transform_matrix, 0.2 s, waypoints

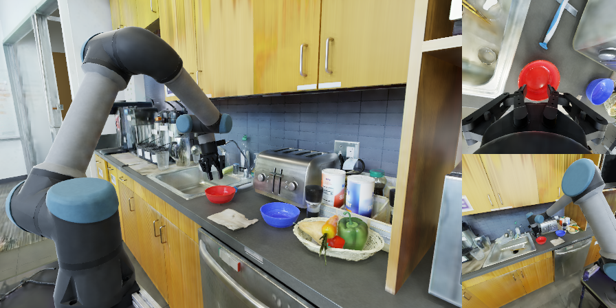R 550 338 108, 6 -24 -97, 34 -91 24, 47. Camera -55 -538 416, 61 77 -19, 78 -63 -2
matrix: 0.939 0.339 0.061 0.550 0.343 -0.909 -0.236 0.338 -0.024 0.243 -0.970 0.108; gripper: 0.047

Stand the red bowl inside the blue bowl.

matrix: 0.939 0.331 0.092 0.528 0.343 -0.906 -0.246 0.391 0.002 0.263 -0.965 0.097
